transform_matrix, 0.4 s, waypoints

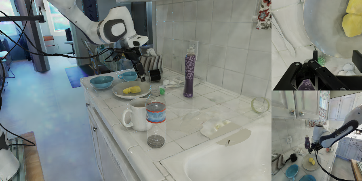R 657 68 97, 25 -9 -96, 33 94 0, 65. Camera 168 -688 405, 47 79 -38, 85 -53 -6
matrix: -0.908 0.334 0.252 0.657 0.320 0.943 -0.094 0.068 -0.269 -0.005 -0.963 0.097; gripper: 0.065

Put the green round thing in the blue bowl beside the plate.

matrix: -0.909 0.386 0.158 0.724 0.380 0.923 -0.067 0.020 -0.172 -0.001 -0.985 0.095
